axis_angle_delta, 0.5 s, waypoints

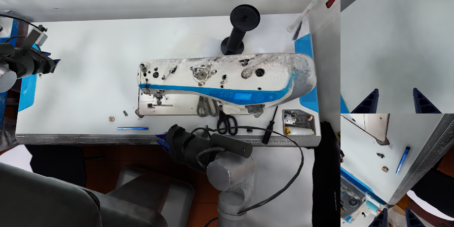R 216 -52 128, 13 73 -67, -73 -39 -57, 22. L 403 417 109, 54 4 -84, -28 -93 -22, 40. Camera 208 -150 843, 13 12 -98, 26 -96 -8

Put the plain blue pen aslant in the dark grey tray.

right position: -1.4 12.7 -3.3; rotation: -0.57 0.81 -0.10 30.7; gripper: 2.2
left position: 0.0 0.0 0.0; gripper: 4.0
